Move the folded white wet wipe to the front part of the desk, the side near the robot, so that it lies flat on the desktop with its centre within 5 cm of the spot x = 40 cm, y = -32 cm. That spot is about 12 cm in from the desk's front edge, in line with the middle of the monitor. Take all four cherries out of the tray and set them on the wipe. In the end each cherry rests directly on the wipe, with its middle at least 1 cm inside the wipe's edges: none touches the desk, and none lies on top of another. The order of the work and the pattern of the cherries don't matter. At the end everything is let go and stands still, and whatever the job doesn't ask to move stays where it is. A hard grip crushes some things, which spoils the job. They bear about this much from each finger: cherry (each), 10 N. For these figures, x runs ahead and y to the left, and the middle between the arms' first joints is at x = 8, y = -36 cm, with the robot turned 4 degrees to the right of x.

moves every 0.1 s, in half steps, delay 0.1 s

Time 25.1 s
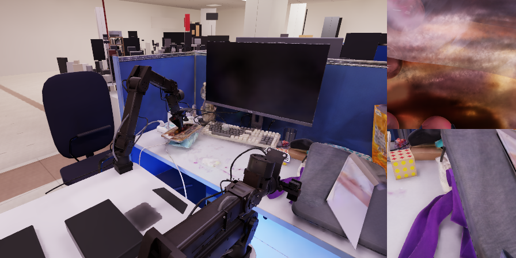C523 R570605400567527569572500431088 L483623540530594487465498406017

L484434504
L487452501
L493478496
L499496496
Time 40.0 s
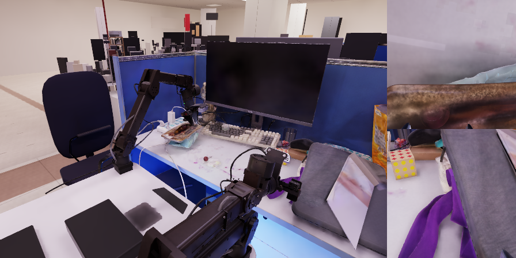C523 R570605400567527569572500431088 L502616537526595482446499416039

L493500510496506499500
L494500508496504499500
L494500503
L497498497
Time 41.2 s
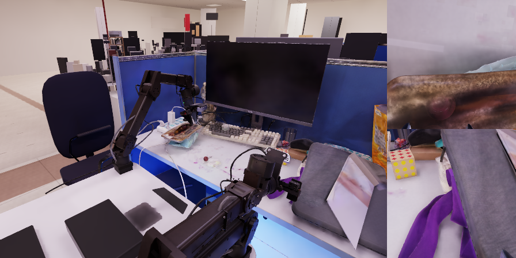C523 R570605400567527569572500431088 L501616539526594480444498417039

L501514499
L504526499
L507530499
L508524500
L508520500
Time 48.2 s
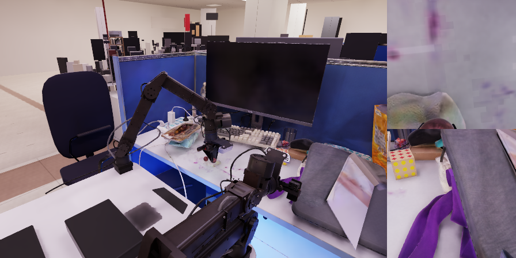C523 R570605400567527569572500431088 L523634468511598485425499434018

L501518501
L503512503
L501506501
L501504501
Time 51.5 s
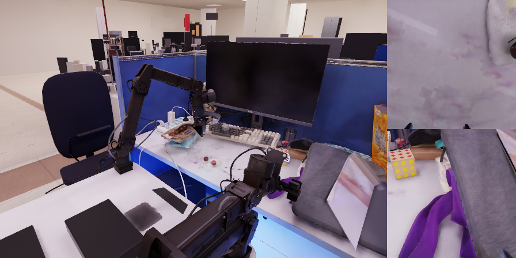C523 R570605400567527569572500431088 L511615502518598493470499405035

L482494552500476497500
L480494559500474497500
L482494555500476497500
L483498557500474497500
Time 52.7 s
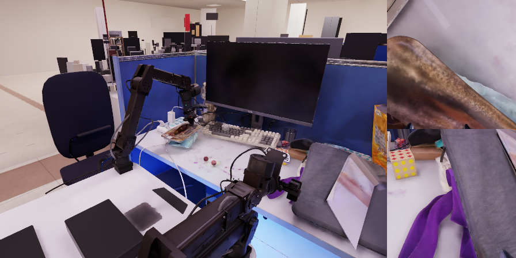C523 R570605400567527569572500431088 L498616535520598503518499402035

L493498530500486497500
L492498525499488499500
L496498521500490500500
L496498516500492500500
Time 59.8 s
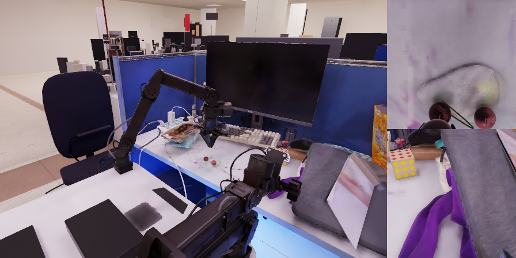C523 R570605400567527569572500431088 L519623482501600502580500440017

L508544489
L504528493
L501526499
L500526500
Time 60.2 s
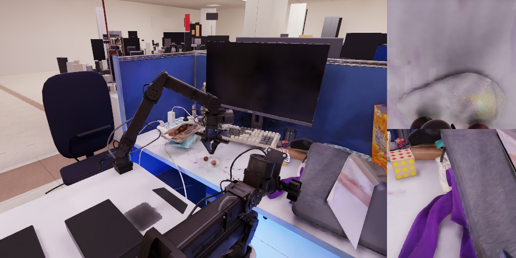C523 R570605400567527569572500431088 L520630479501600502581500442017

L499528501
L499526501
L500524503
L500522503
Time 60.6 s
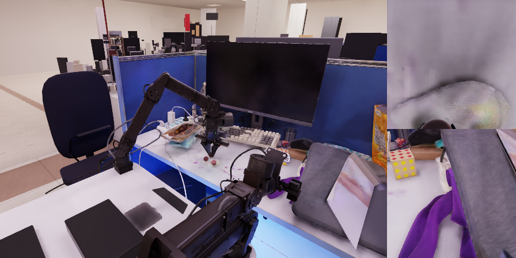C523 R570605400567527569572500431088 L520633479501600502581500442017

L499522501
L497520503
L497514503
L499510504
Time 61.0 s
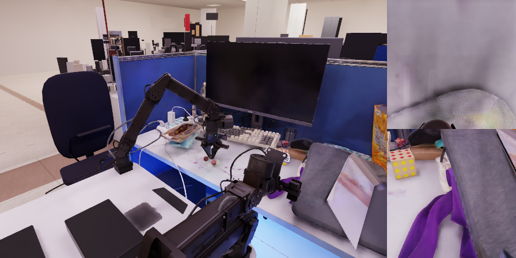C523 R570605400567527569572500431088 L520636479501600502581500442017

L499508504
L497506503
L497506503
L497506503
L499506501
L499504501
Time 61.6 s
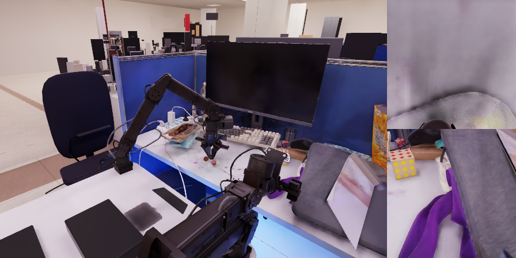C523 R570605400567527569572500431088 L520636479501600503581501442017

hold
hold
hold
L500500500499500501518
L500500500499500501518
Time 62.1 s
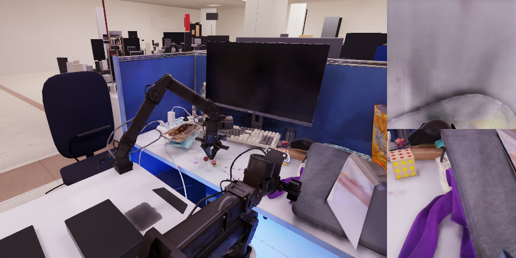C523 R570605400567527569572500431088 L520637479501600503582501442020

L500500500500500500511
hold
hold
hold
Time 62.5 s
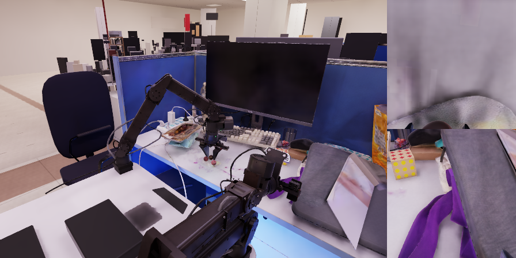C523 R570605400567527569572500431088 L520637480500600503582502442035

hold
L499468501
L497438503
L490418518500514497500
L480416534501528496500
L469434551501540496500
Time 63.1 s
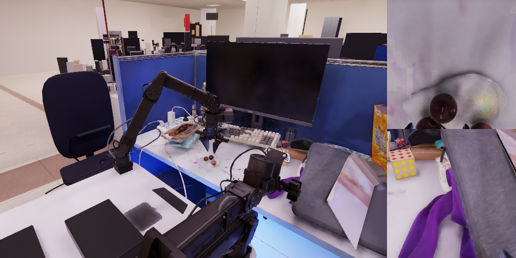C523 R570605400567527569572500431088 L519626481502600503579501438035

L466448562500544494500
L465464564500546494500
L463474562500546494500
L477486537499532496500
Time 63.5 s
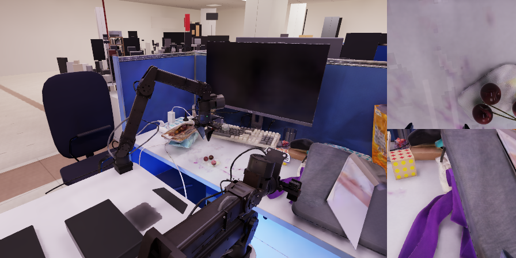C523 R570605400567527569572500431088 L513617494507600503561498421035

L479490538500532494500
L476490547500536494500
L470488564501540493500
L469490565503540492500
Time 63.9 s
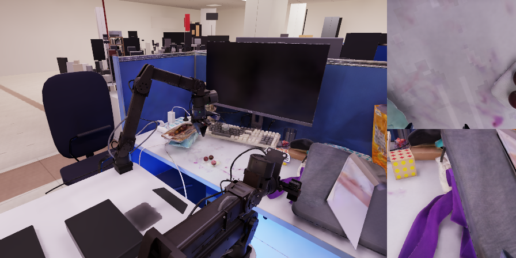C523 R570605400567527569572500431088 L508615503509600501544497410035

L472496559500542492500
L473496558500542492500
L472498559500542492500
L473500561501544490500
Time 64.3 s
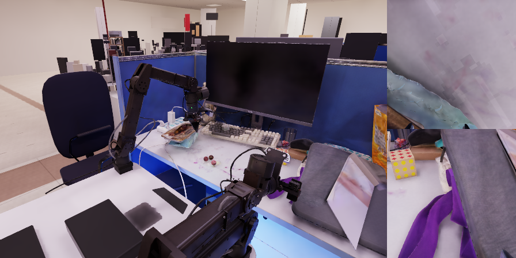C523 R570605400567527569572500431088 L501615516513599499523496403035

L473502561499544490500
L472502562499544490500
L470502561500544492500
L469504559500546492500
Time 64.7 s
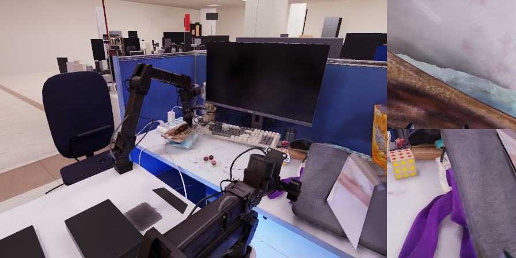C523 R570605400567527569572500431088 L495615529518598496498496400035

L482502535499532493500
L484502533497530494500
L486500537497532492500
L479502541497530492500
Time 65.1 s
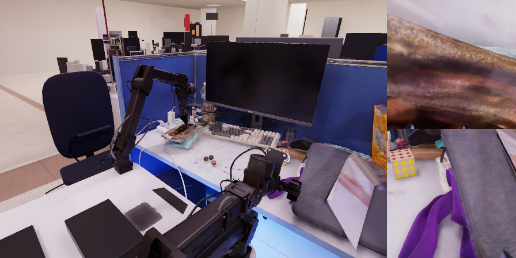C523 R570605400567527569572500431088 L491615538519598493477497403035

L486502523497520494500
L493500516497516494500
L497500514497516494500
L494500517497516494500
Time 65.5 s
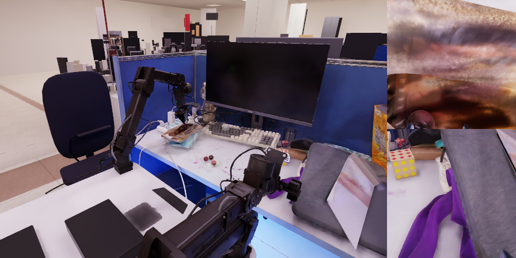C523 R570605400567527569572500431088 L488616544520597490466498406035

L492500514496514496500
L496500510496512496500
L497500508497510494500
L497500508497510494500
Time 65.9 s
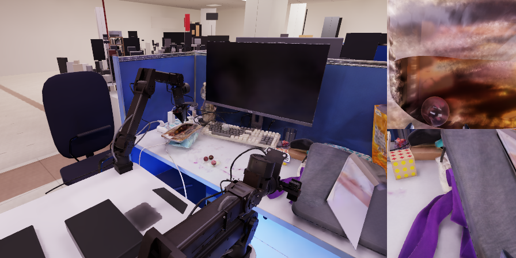C523 R570605400567527569572500431088 L486616548520597489459498409035

L497500508497510494500
L497500506496508496500
L501500501497504497500
L504500496
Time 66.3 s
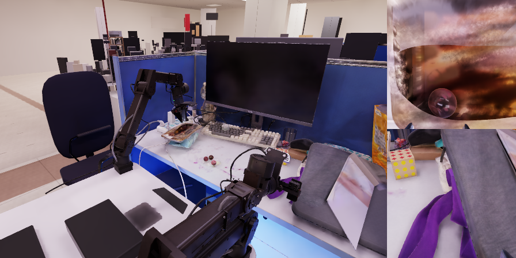C523 R570605400567527569572500431088 L484616550521597488455498411035

L504498496
L504500496
L504500496
L503500497
hold
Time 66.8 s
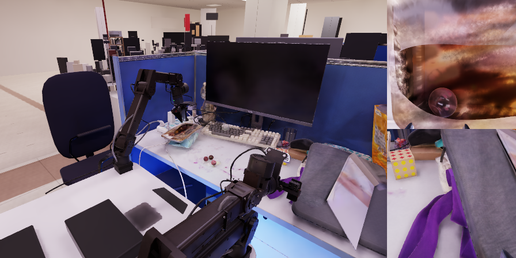C523 R570605400567527569572500431088 L485616550522597487454498411035

hold
hold
hold
L501514499
L503526497
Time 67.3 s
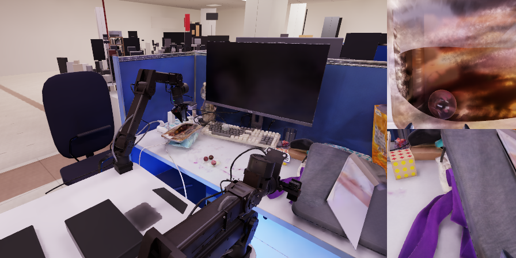C523 R570605400567527569572500431088 L485616549522597486454498411035

L506528500
L507522501
L506518503
L506512503
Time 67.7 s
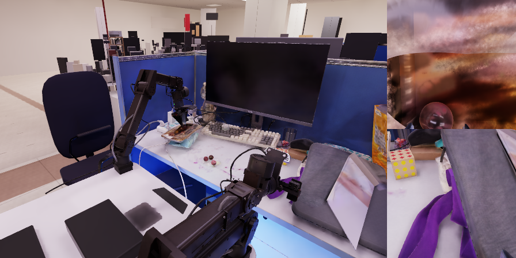C523 R570605400567527569572500431088 L485621548522597485454497411035

L506512503
L506514503
L504514501
L503512503
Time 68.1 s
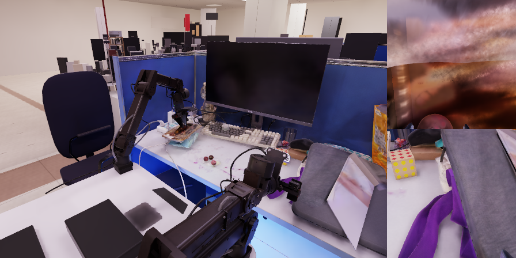C523 R570605400567527569572500431088 L486624548522597486454498411035

L503506503501500499495
L503502503501500499495
L503500503500498500495
L501500501500498500495
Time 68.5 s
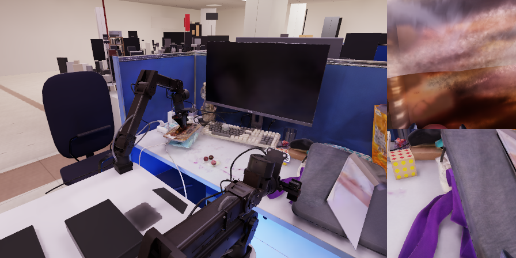C523 R570605400567527569572500431088 L486625548522596486454498411030

L501500501500500500495
L501500501500500500495
L501500501500500500495
L501500501500500500495
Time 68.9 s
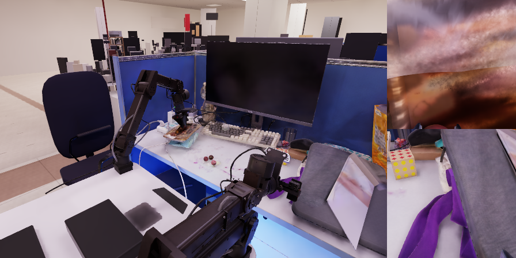C523 R570605400567527569572500431088 L486625548522596486454498411023

L500500500500500500495
L500500500500500500495
L500500500500500500495
L500500500500500500495
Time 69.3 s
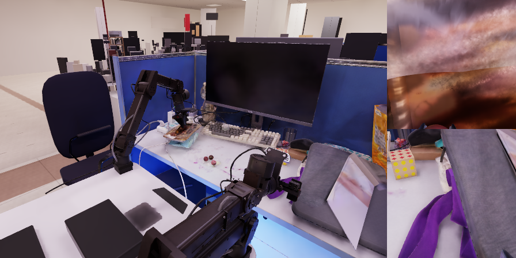C523 R570605400567527569572500431088 L486625548522596486454498411018

L500500500500500500495
L500500500500500500495
L500500500500500500508
hold
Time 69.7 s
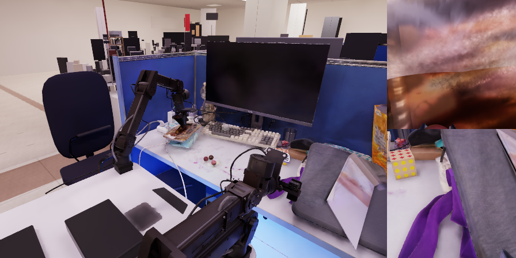C523 R570605400567527569572500431088 L486625548522596486454498411017

hold
hold
L496478501
L493456504
L504438482
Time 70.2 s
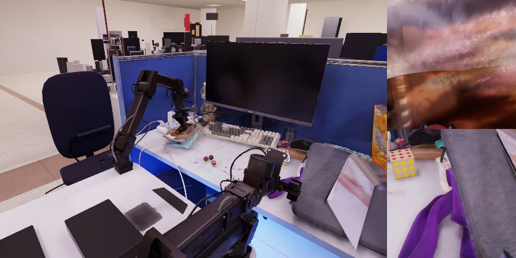C523 R570605400567527569572500431088 L486623549522597486454498411018

L514432455500500503500
L528450438501498504500
L535474433504498504500
L525494452504496504500
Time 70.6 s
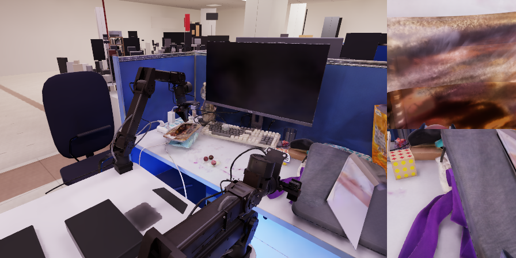C523 R570605400567527569572500431088 L490613540521597486453497412018

L525498458506496506500
L530496453506496506500
L524496462506496503500
L527494459506496503500
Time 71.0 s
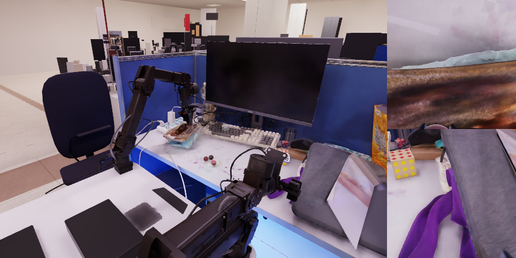C523 R570605400567527569572500431088 L496613529518597487454496412018

L530494453507496504500
L525496463506496503500
L527496459504496501500
L528496455506494503500
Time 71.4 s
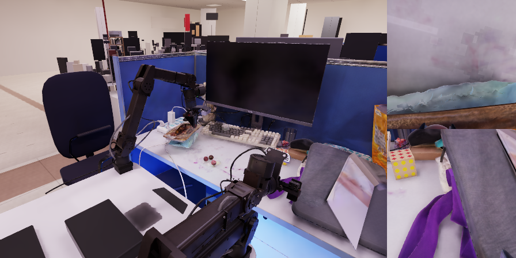C523 R570605400567527569572500431088 L501613520516598488454497411018

L523494466506498503500
L525494463506498503500
L528496458506494506500
L524496465506496503500
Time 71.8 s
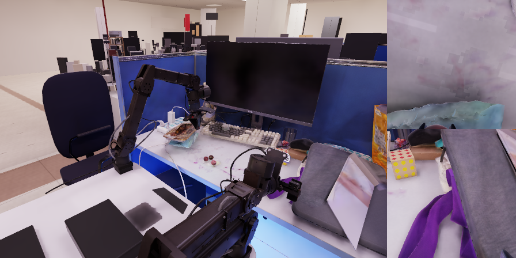C523 R570605400567527569572500431088 L506612512514599490455497411018

L527498462
L530500459506496503500
L524500465506498503500
L527504462504496504500
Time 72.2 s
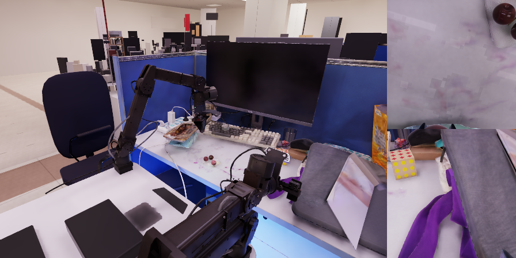C523 R570605400567527569572500431088 L512612502512599491455497411018

L530508459504494504500
L524508465504496504500
L527510462
L532514459506496503500
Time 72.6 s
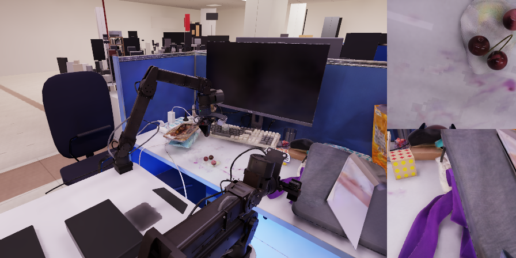C523 R570605400567527569572500431088 L517613494510599492456497410018

L528514463506496503500
L530520462506496503500
L532528462507496501500
L532532462507496501500
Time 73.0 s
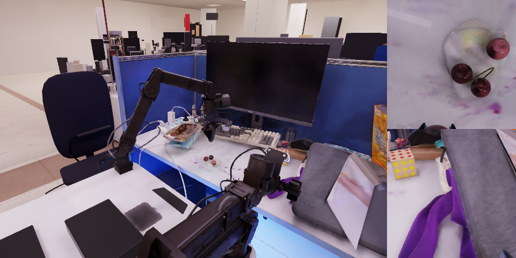C523 R570605400567527569572500431088 L522617485507600493457497410018

L528544466
L520550480
L516550487
L516542490
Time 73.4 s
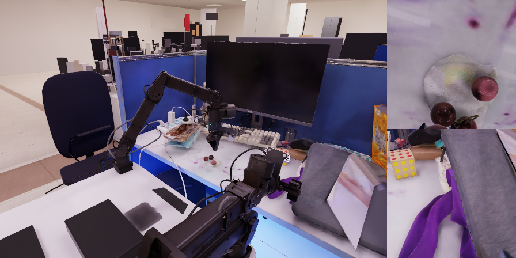C523 R570605400567527569572500431088 L526626478506600494458497409018

L513524496
L507522501
L504522504
L503524506
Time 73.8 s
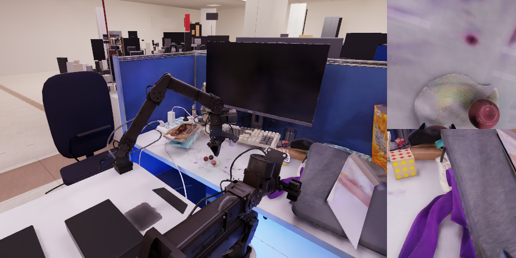C523 R570605400567527569572500431088 L527631476507600495458498409018

L503520506
L503518506
L503518506
L501518507
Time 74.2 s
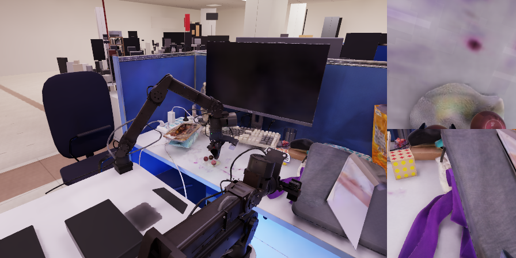C523 R570605400567527569572500431088 L527634476507600495458498409018

L501516507
L501510507
L503506508
L503504508
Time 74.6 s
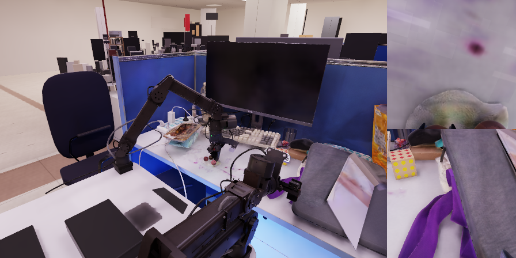C523 R570605400567527569572500431088 L527636476507600495458498409018

L501502507
L501502507
L501500507
L500500506
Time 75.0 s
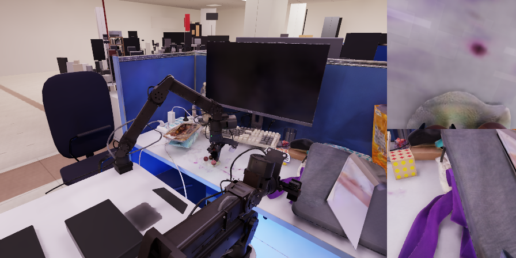C523 R570605400567527569572500431088 L527637476507600495459499409018

hold
hold
hold
hold
L501500501500500500515
